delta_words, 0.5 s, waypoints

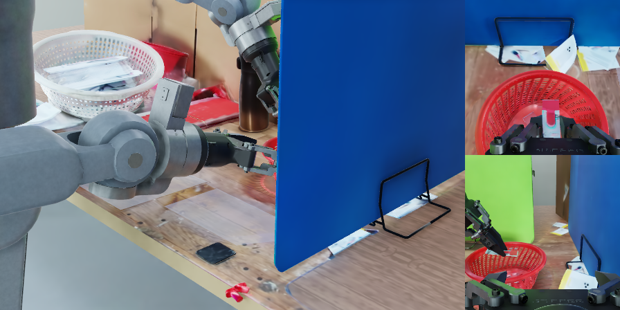R 71 346 869, 73 27 63, 65 1 -76, 103. L 127 388 1039, 41 80 -44, -74 1 -67, 22. Camera 483, 0 38 93, 100 1 0

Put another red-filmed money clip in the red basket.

L right 16 down 64 near 16 tipleft 1 close 6
